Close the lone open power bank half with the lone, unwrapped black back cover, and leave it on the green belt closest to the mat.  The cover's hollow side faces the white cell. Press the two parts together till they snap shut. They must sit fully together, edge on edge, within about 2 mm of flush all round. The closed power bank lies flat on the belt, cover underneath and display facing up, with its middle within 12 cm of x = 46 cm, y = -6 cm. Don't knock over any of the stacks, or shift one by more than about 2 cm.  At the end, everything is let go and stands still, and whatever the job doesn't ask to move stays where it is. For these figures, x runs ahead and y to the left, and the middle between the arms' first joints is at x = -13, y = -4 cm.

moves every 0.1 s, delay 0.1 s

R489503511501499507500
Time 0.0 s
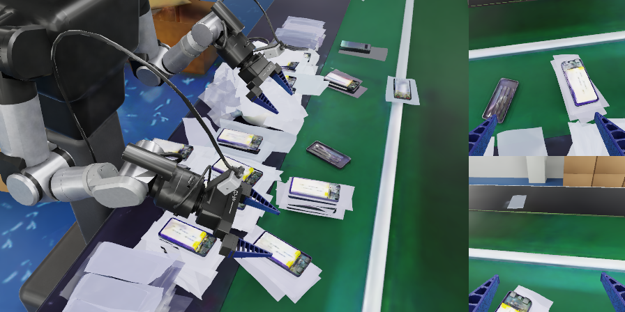C541 R520662380593531480479500402104e396655414 L537662493572558462453500412104e441656540

R479506521502499514500
R484501518502499509500
R484500518502499509500e495496480
R477505523502499514500e497494472
R484501519500497510500
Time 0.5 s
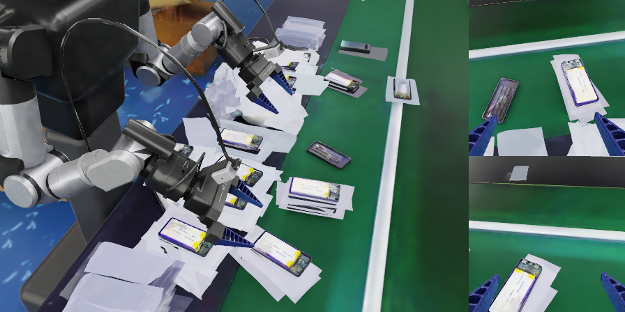C541 R510665389584551483480499402104e396654411 L537662493572558462453500412104e441656540

R485500519501498510495
R478504522502499514495
R485499519501498509500e508494483
R485500518501498509500e509492480
R478504521501498514500
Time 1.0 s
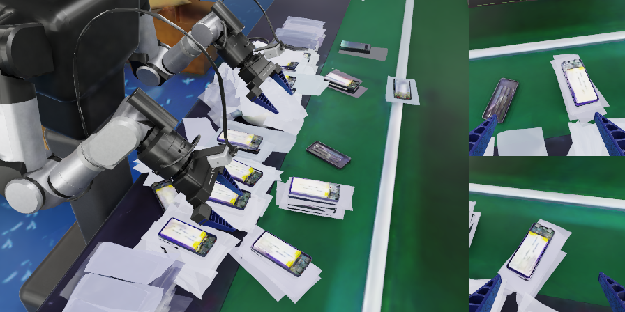C541 R501667398572568486483498401100e400652404 L537662493572558462453500412104e441656540

R485501519502498510500
R485501519502498509500e515493489
R478504523502499513500e519489484
R485502517500498510500
R485502518501498510495
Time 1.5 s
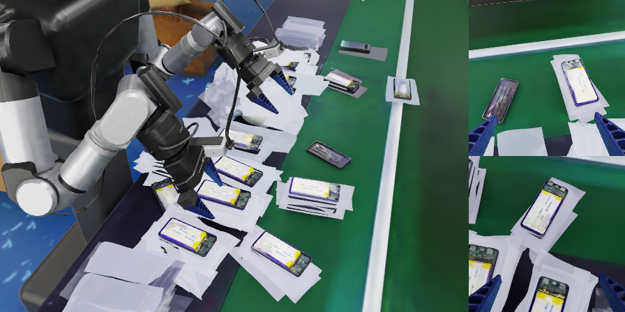C541 R491669409557582491486499401100e409646396 L537662493572558462453500412104e441656540

R477505521502499514495e528443434
R483502512499498511500e523458461
R484502514499497510500
R477505522501498514500
R484503515500498510500e522473490
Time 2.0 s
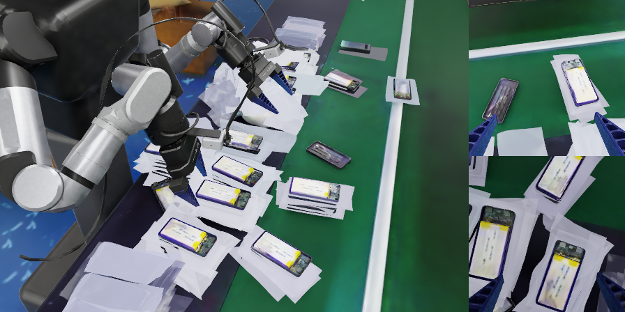C541 R479671420536593496488500401095e420629380 L537662493572558462453500412104e441656540

R486502512500499510500
R482504516501499512500
R485503517501499510500
R492502509501499505500
R493501507501499504495
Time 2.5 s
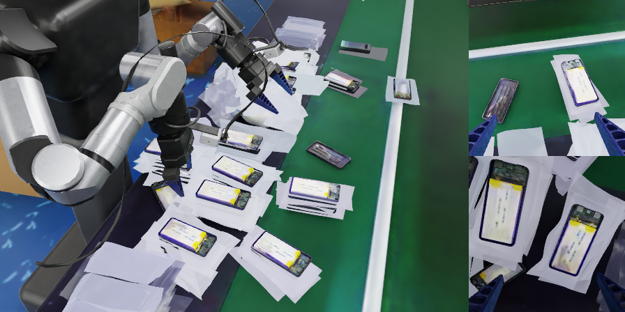C541 R472673427521598498490500400095e429621379 L537662493572558462453500412104e441656540

R491502508501500506495e511484497
R492502509500500506500e513480497
R495501504499499504500
R495501505500499503500
R495501506501500503500
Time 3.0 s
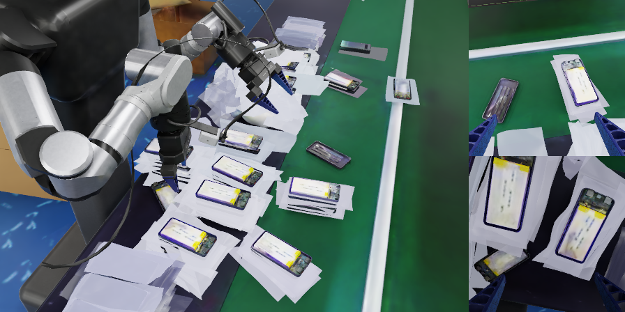C541 R468674431511599499491500400091e434615378 L537662493572558462453500412104e441656540

R494501505501500503500e507482496
R495501505500500503500e509477495
R497500501499500503500
R498500502
R500500501e501495499
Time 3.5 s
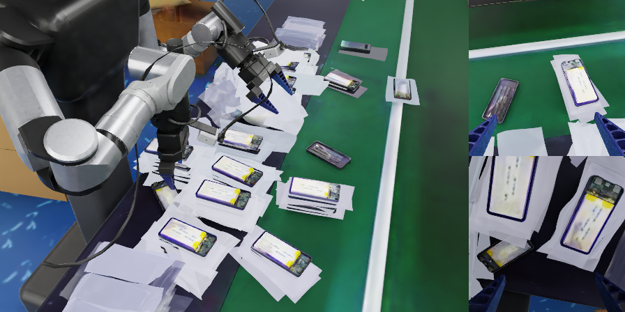C541 R466674433507600500492500400091e436611378 L537662493572558462453500412104e441656540

Re501495499
hold
hold
hold
R497509506500508499500 L508511506501500502487
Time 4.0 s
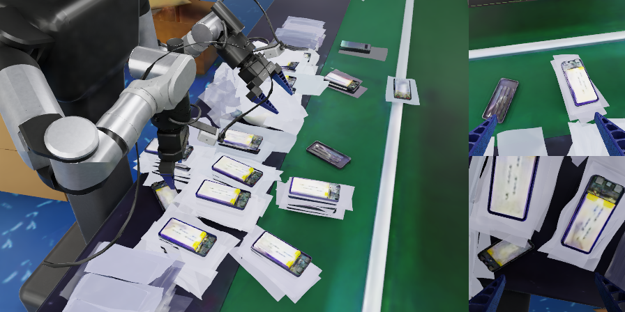C541 R466674433507600500492500400091e436610378 L537662493572558462453500412104e441656541

R494518513500515499500 L516522513502501504487
R492514512500508501500e506497504 L513517512502500503492e513493525
R493511510500507501500e507491502 L513517511502500503500e514491527
R496513509499511499500 L515524512503502505500
R494515511500510500500 L517525514503501505500
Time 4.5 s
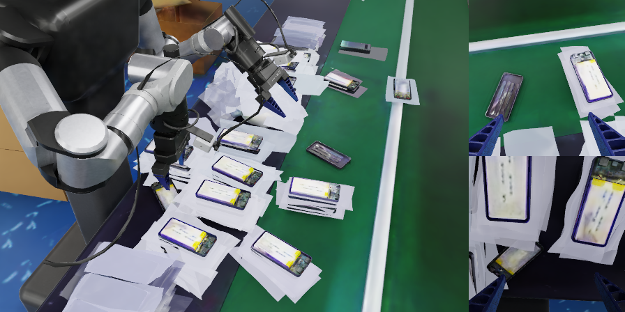C541 R463682439508600497468500405091e439611381 L545673499566565463451500413091e447653549

R492515513501510501500 L518523515502500504500
R493516513500512500500e507501508 L518526516502500505500
R492515513500511500500e509498508 L518524516503500505500e515492509
R494514511499511500500 L518524515503500504500e516492508
R493515513500512500500 L518526515503501504500
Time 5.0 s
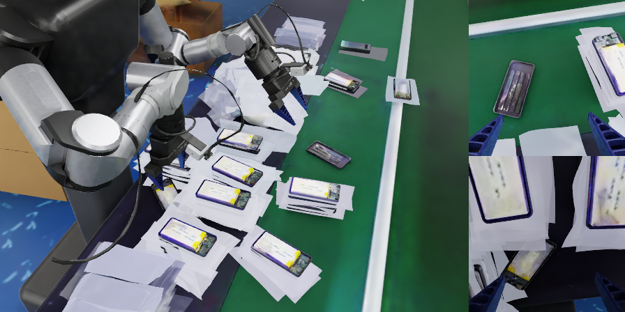C541 R461688445507600496449500414091e441614385 L554684506561571465451500413091e454650552

R493515512500510501500 L516525514502500505500
R492515512500511501500e505506510 L517523515502500505500
R493516513500512500500e505506511 L519524517503500504500
R494514511500510500500 L518523518503500504500
R493515511500511500500 L515525516502500504500
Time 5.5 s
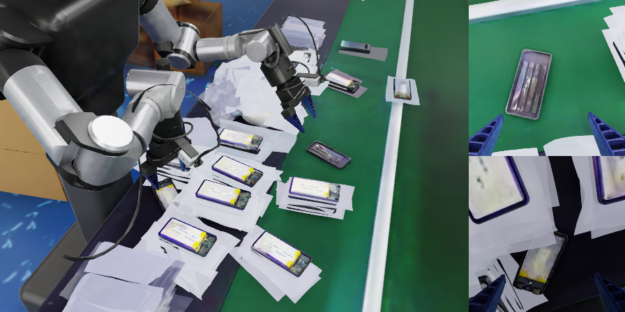C541 R457696451506600495432500427091e442619390 L562697513555577468450500414091e462646552

R493516512500512500500 L515527517502499503500
R492514511500511501500 L512526515502500503500
R494514508500511501500e502506509 L507526509
R495513507500511500500e502504507 L504525504
R497511505499508499500 L500524502
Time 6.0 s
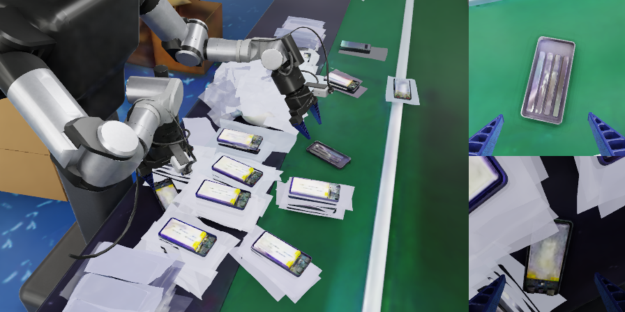C541 R455704456505600493417501445091e442625395 L568711520552580470449501414091e469643550

R497509505500506500500 L500517500
R497510503500505501500 L500509500
R498511502500504500500 L500503499
R498510502500504500500
R498508502500503500500
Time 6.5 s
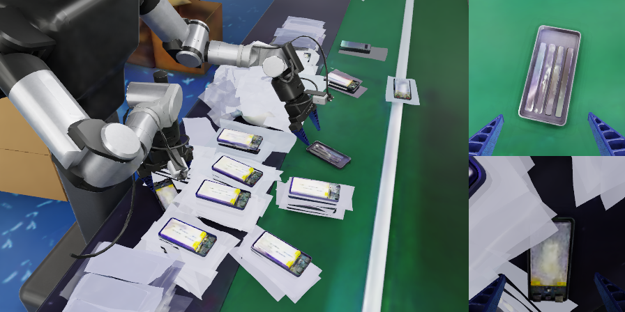C541 R454708457505600492412501452091e441627397 L568715520552580470450501414091e469643549

R499507502500502500500
R498507501500502501500e501500501
R498507501500502500500e501500501
R500506501500502500500
R499504501
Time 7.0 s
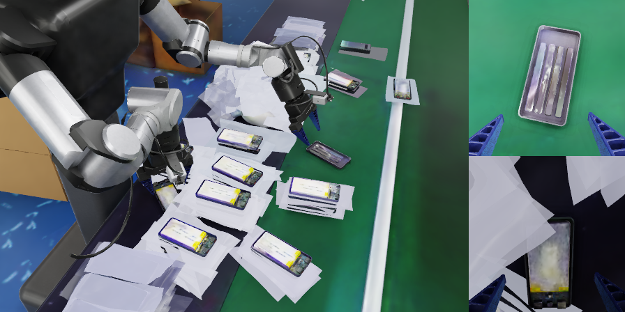C541 R454711457504600492411500455091e440628397 L568715520552580470450501414091e470643548

R499502501
hold
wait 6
R500511500500500500495 L503510499
R500521500500500500495 L507521499
R499523499 L505523498
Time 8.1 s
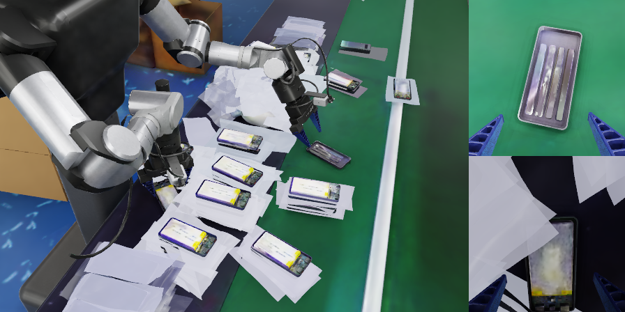C541 R454716458504600493410500456087e440629398 L570719519553579470449501414091e471643547

R499520499 L503520499
R500514499 L502514499
R500510499 L501509500
R500506500 L501505499
R500503500 L501503500
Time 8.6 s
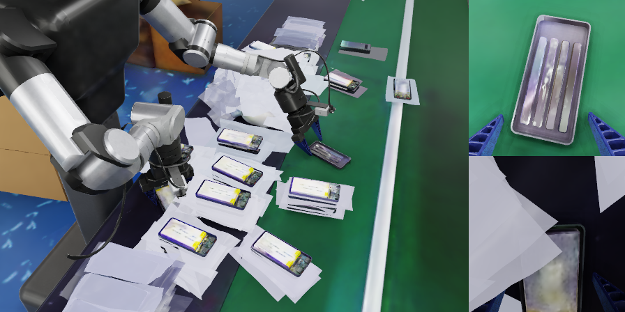C541 R454723458504600492410500456087e438632400 L571725518552580470449501414091e476640542

R501501500500499500464 L500502500499499500460
R501500500500499500464 L500500501499499500460
R500500500500500500478 L500500501500500500475
R500500500500500499486 L500500501500500500483
R500500500500500499486 L500500501500500500483
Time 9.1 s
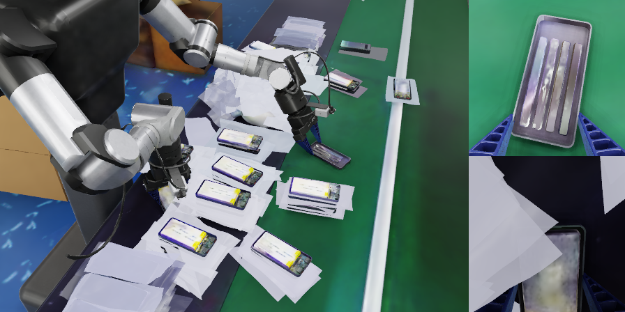C541 R454723458504600492411500455065e438632399 L571725518552580470450500414068e476640542

R500500500500500500486 L500500501500500500483
R499492496 L500496501
R497484492 L500491501
R497478485503502501490 L495486494500497499490
R496477481506504503490e485490468 L488484486500494499490
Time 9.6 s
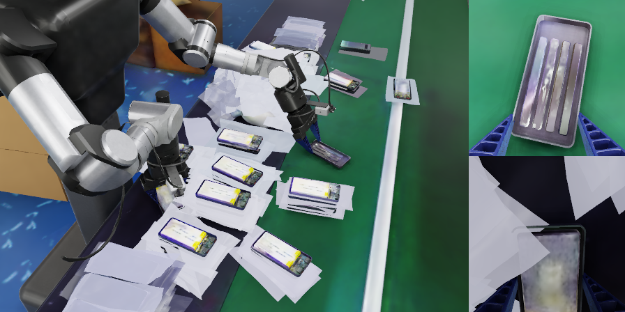C541 R452718455502600494410499456065e436630395 L570722519553580471453500412068e473642543

R499480483508506504490e482491469 L480489475500494500490
R498483491511508506490 L479491472500492499490
R501488494508506504490 L483495477500494499490
R503488496508506504490 L482499477500494499490
R502486500511507506490 L479502476500491499490
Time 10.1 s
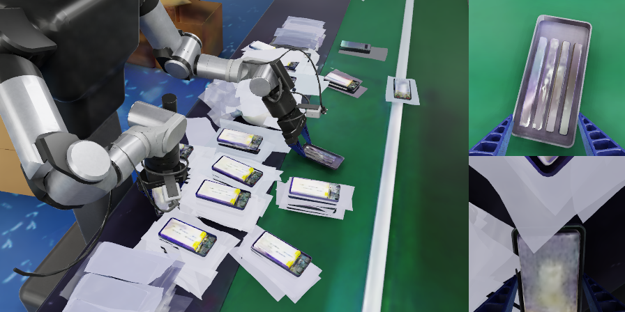C541 R451709450492599513406496467065e429625382 L559720507557580481468501405068e460651539

R505488497508507505490 L479503475499494500490
R506486500509508506490 L485505481500495500490e491504498
R506483503512509507490 L487509484500494499490e495502500
R507489499507506504490 L490507488
R506490501506505504490 L495505493
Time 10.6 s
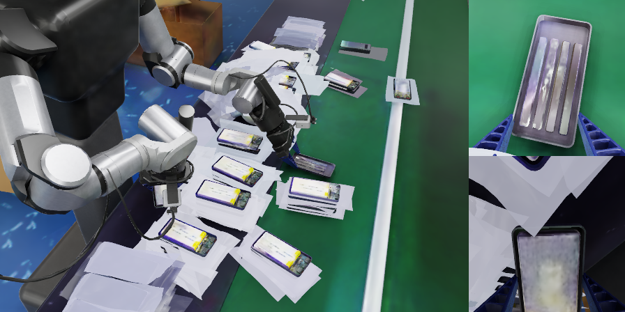C541 R453702451484594530403490478065e425622377 L552723499559580486477500403068e455653536

R506487505508506505490 L500504496500499500490
R508488502508507504490 L498506496e507497508
R506490502507505504490 L499502496e508496513
R505492502505504503490 L500501500
R504493502503503502490 L500500498
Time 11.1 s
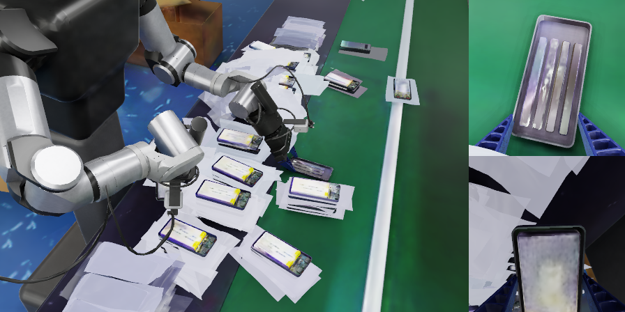C541 R456697452481588543402486485065e424621376 L551725498558580487478500402068e456653538

R503494502503503502490 L501500499
R503495501503502502490
R503495501503502502490 L501501499e506496509
R503495501503503502490 Le507496510
R502497501502502501490
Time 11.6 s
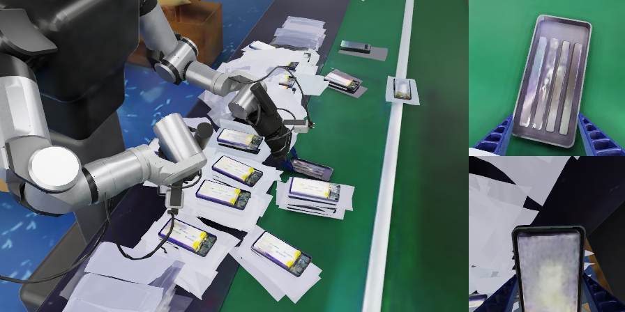C541 R457694454479585549402483489065e423622375 L552725498559580487478500403068e457652540

hold
hold
hold
hold
R504490504506504504490 L500500499500500500519
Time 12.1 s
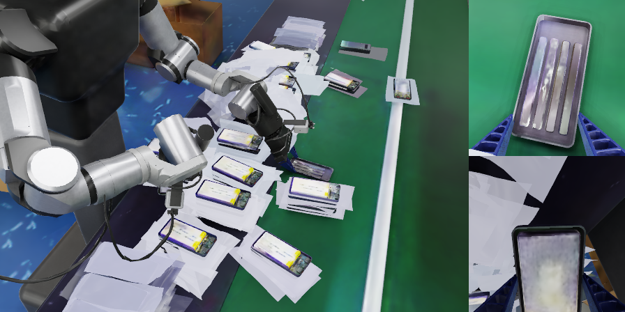C541 R457694454480585549402483490065e423622376 L552725498559580487477500403068e458652540

R509481509512508508490 L500500499500500500519
R514479510513510508490 L499500500500500500514
R514479511513510508490 L500498500
R514479511514509508490 L500482500498501499500
R514479511514509509490 L500467500496502499500e501495522
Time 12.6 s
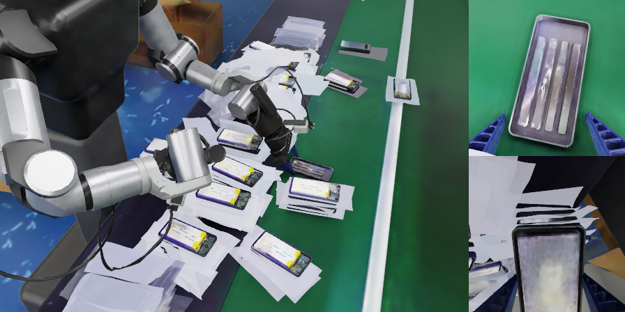C541 R464681460478564574405468500065e422625377 L551721497559579484477498403086e457651545

R515479511513510509490 L498461500490505499500e497493534
R515479512513510508490 L494463498485509498500
R515479512514510509490 L490463502484508498500
R515479512514510509490 L487462502484507498500
R515479511513509509490 L483462501484508498500
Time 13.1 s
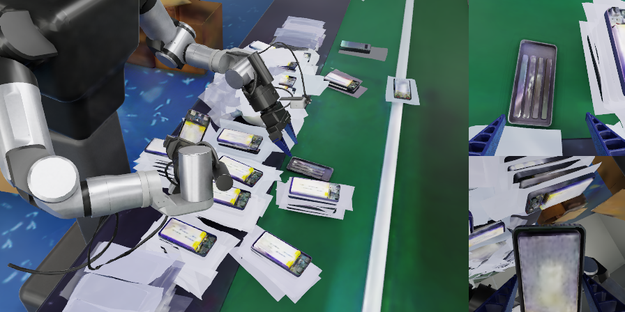C541 R472670466485540590412452507065e421630381 L545702496555570455463472412086e453646561

R516478512513509509490 L481463502484508498500
R515480511513509508490 L481466502486507498500
R514482510512508507490 L480469501487506499500
R510487508509506505490 L484477500490505499500
R510487508508506505490 L484478502491505498500
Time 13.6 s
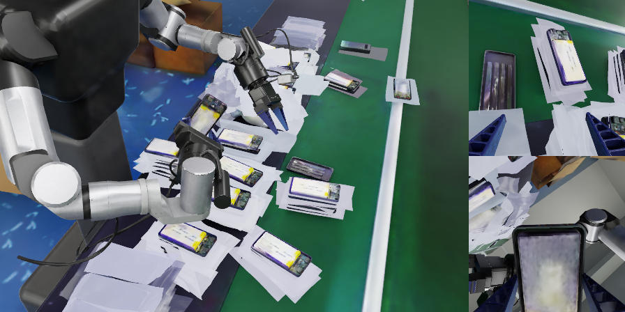C541 R478661471494521598419442507065e420634385 L536687496550556434453454425086e446641574

R512485508510507507490 L480473500489506499500
R510486507509506505490 L483476501490505499500e484498507
R510487507509506505490 L483476501490505499500e482501503
R512483508510506506490 L478474500488505500500
R511485508509505506490 L481476500490504499500
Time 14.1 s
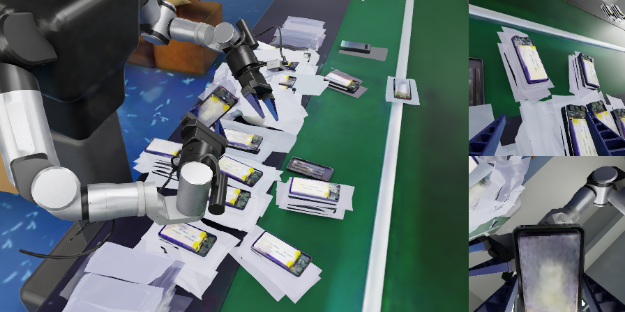C541 R485654474505504600427432506065e418639388 L526674495543540419445440441086e438639578

R511486507509506506490 L480477500490505499500
R511485508510507506490 L477473499488506499500
R509485508510506505490 L480476500490505499500
R505491505505502503490 L479476499490505499500
R501497502 L477473499488506499500
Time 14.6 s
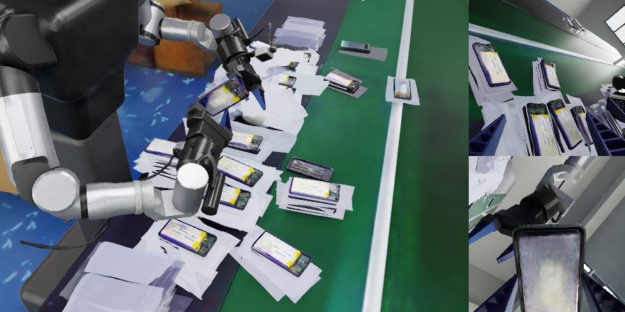C541 R490648477515490598434425503065e415642392 L515661494535522409439431460086e430640578

L479477499490505499500
L480477499490505499500
L477473498487507499500
L482478499490506499500
L484482498490505500500
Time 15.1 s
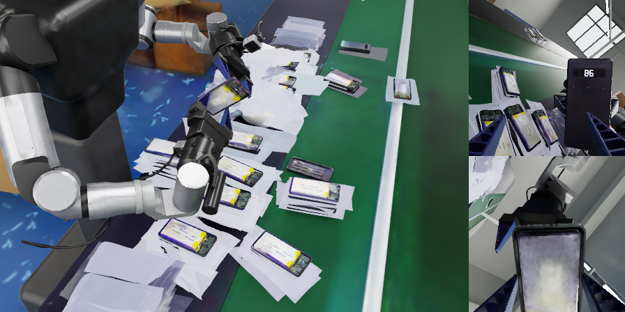C541 R490647477515490598434425503065e416642392 L503647493524500403435426484086e425642574

L484482497489505499500e495509488
L486485498490505499500
L493490499495503499500
L496497494498501500500
L496499490497501500500
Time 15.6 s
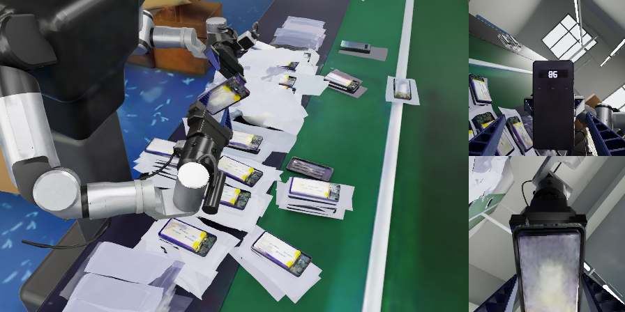C541 R490647477514490598434425502065e416642392 L498642492519489402434425496086e423645571

L495499488497502500500
L497500491
L497500493499501500500
L497499493
L497499493498501499500
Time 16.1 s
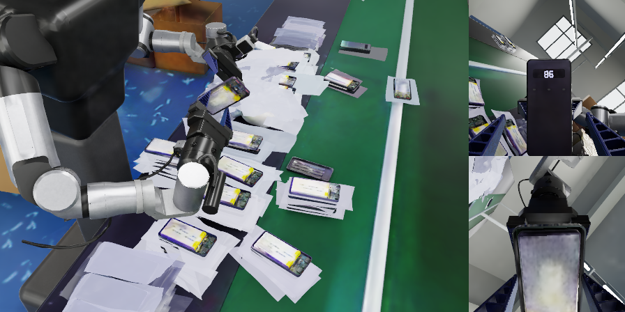C541 R490647477514490598434425502065e416642392 L497643488517486402434425499086e423646569

L497499493
L497499493
L498499496
L499499498
hold
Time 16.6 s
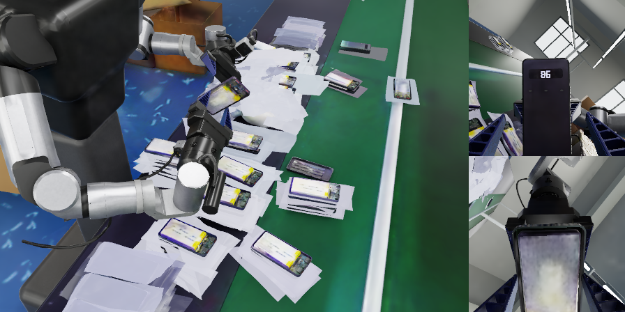C541 R490647477514490598434425502065e416642392 L496642486516484403434425501086e423647567

hold
L497502491
L496503485499500500500
L495502484
L497501490
L497500492500501500495
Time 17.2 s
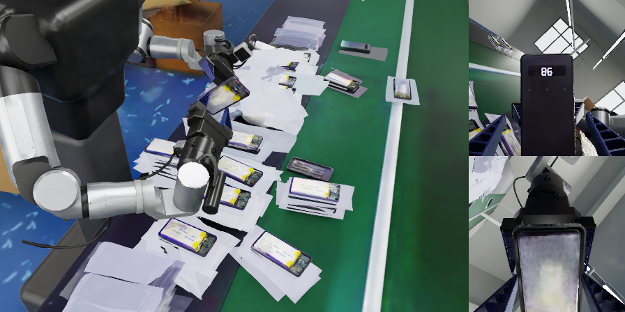C541 R490647477514490598434425502065e416642392 L495644480517484403434425501085e422648565

L498500491500500500495
L498500491
L497500493
L498500494
L498500496
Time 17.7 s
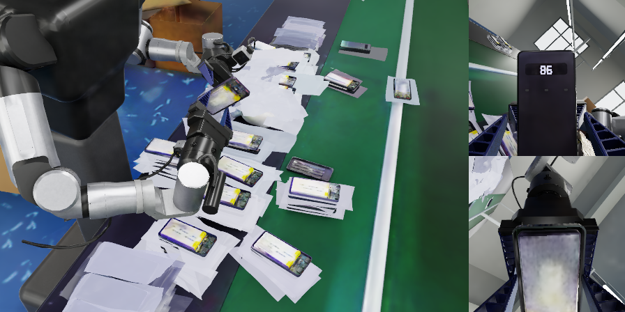C541 R490647477514490598434425502065e416642392 L494644477517484403434425501082e422649563

L498499496500501499495
L499500494500501499495
L499500496
L500500499500500500473
L500500500500500500474
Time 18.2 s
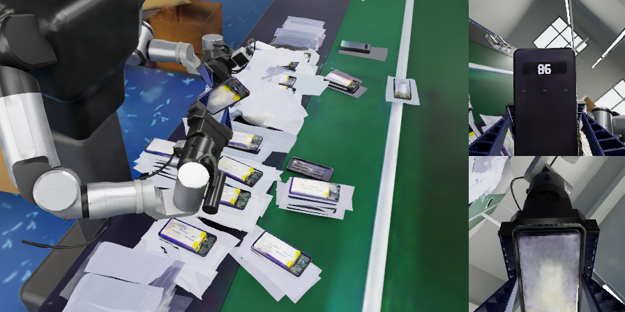C541 R490647477514490598434425502065e416642392 L493644475516484403434425502065e422649563

L500500500500500500486
L500500500500500500486
L500500500500500500486
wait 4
R500500500500500500518
R500500500500500500518
R500500500500500500513
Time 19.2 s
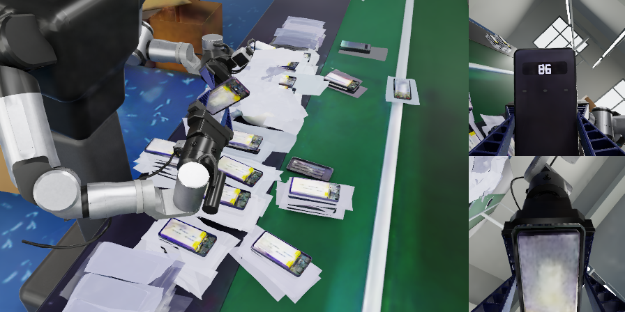C541 R490647477514490599434425502080e416642392 L494644475516484403434425502065e422649563

hold
hold
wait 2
R497503485500501500507
R494505470500501500507
R497506477
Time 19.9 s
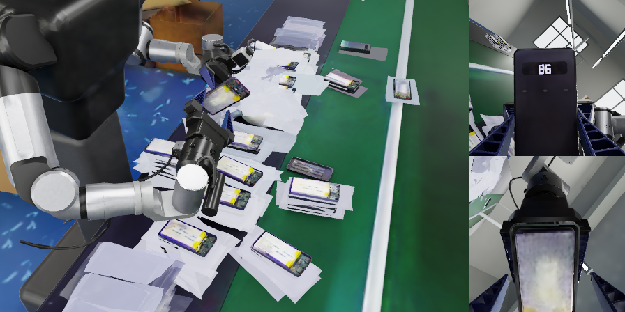C541 R488648471515490598434425502088e414641390 L494644475516484403434425502065e423649564

R497503478 L508507504505498500490
R493502470 L516515507509497501490
R494504463 L519517509511497500490
R494501464 L520518510512497499490
R494499464 L522519511512497499490
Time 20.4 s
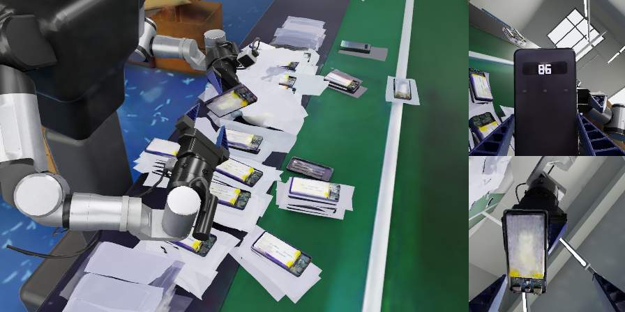C541 R485648455514490598434425502088e411638384 L501653479521501402435426486065e427647568

R494498464 L523519510512497500490
R494497464 L522519510512496500490
R494496463 L521518510512497499490
R494495464 L521519510512497500490
R498497479 L513511505507498500490
